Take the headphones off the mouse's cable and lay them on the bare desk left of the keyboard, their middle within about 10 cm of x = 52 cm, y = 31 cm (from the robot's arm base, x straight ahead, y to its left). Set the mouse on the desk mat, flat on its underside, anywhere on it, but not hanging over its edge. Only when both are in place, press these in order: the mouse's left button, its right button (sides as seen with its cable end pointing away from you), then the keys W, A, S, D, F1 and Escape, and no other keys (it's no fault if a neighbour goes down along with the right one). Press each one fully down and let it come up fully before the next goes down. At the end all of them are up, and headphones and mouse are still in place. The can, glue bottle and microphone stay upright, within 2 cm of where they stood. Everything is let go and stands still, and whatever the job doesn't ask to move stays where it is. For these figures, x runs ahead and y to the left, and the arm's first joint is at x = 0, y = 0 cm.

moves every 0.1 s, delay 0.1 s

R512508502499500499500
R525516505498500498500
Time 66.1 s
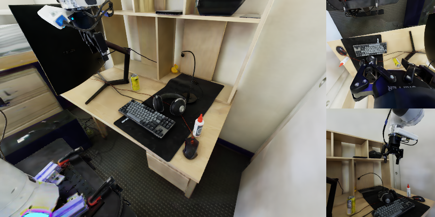C540 R437548387503598519428489568087e384468268

R537523507497501496500
R546528508497500495500
R548529510496500495500
R538521509497499496500
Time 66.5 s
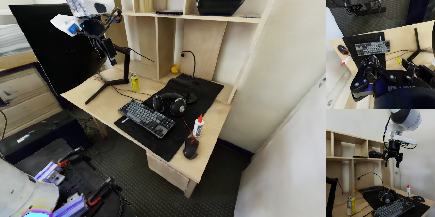C540 R445555388506598517429492570087e386468272

R538519510497499496500
R540517511497498496500
R545519512497498495500
R539515511497498496500
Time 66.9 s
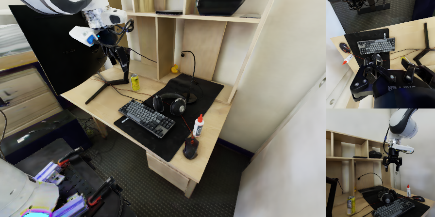C540 R456563390510598514429497571087e392467280

R541517511497498496500
R542518512496498496500
R546520513496499495500
R539516512497499496500
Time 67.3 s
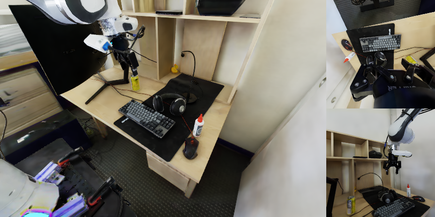C540 R466569392514598511429502571087e397468287

R541518512497499496500
R542519513497499496500
R547521513497499495500
R540517512497500496500
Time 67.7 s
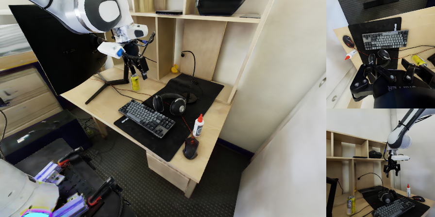C540 R476575394517598509429506570087e404469294

R541519512497500496500
R542519513497500496500
R546521514497501495500
R540517512497501496500
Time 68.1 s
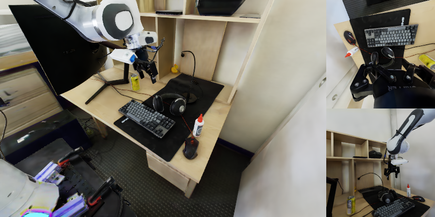C540 R485582396520598507429510570087e410472301

R541519513497501496500
R543520513497502495500
R548522514497502494500
R541518512498502495500
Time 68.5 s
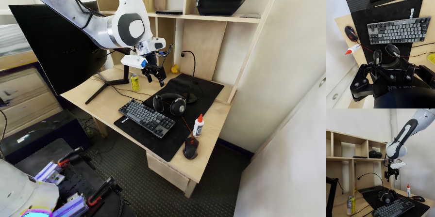C540 R495588398523597504430514570087e417476307

R540518513498501496500
R538516512498501496500
R537514512498501495500
R534513511498501495500
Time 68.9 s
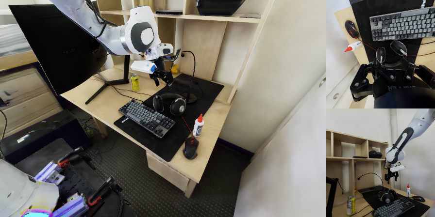C540 R504594400525597502430517570087e422480313

R530511510498501496500
R524508509498501497500
R521505508499501497500
R519503507499501497500
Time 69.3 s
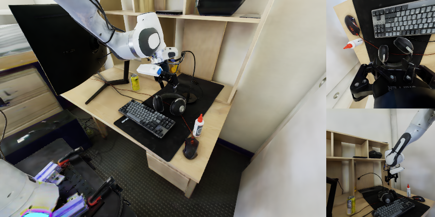C540 R509598401527596500431519570087e426483316

R518502506499501497500
R518502505499501497500
R518503505499501497500
R518503505499501497500
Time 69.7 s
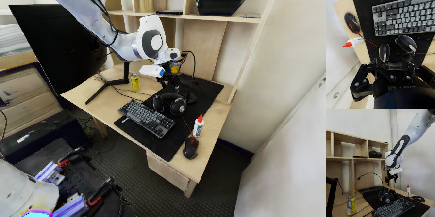C540 R512599402528596500431520569087e428485318

R515502505499501497500
R512500504499501497500
R510499504
R509498503
